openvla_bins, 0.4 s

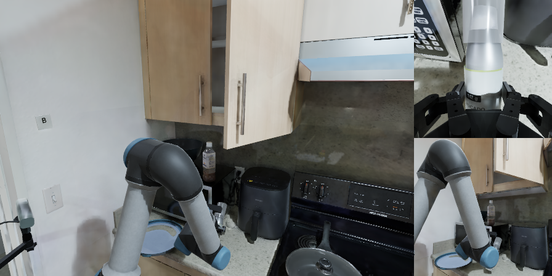R 40 455 1139, 25 58 78, 93 8 -36, 51. Camera 806, 0 -97 -23

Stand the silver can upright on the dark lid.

121 114 122 182 136 106 32
